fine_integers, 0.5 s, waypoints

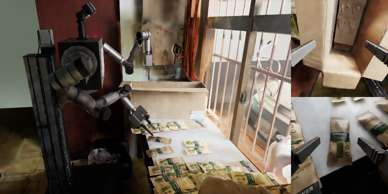R 374 9 60, 64 -29 -71, -41 -91 0, 69. L 397 405 312, 1 -1 -100, -1 -100 1, 92. Camera 167 -1147 717, 13 93 -34, 99 -14 0
37397,854,5983,27088,-5809,11079,6949,39718,40465,31182,31274,-102,187,9200

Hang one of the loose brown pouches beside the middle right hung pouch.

38156,-17,1550,27029,-5928,11055,6390,39719,40465,31182,31266,-120,182,9200
